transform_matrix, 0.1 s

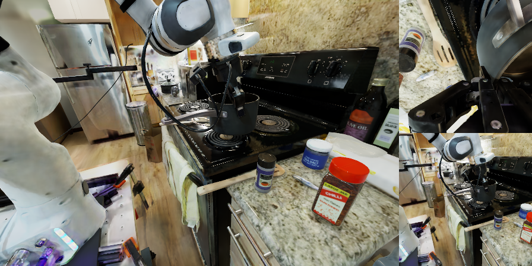R 508 -26 190, 30 -8 -95, 41 91 6, 6. Camera 197 -389 356, 37 81 -45, 89 -44 -7
matrix: -0.860 0.413 0.301 0.508 0.410 0.909 -0.076 -0.026 -0.305 0.058 -0.951 0.190; gripper: 0.006

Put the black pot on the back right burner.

matrix: -0.860 0.412 0.302 0.507 0.411 0.909 -0.073 -0.025 -0.304 0.061 -0.951 0.192; gripper: 0.000
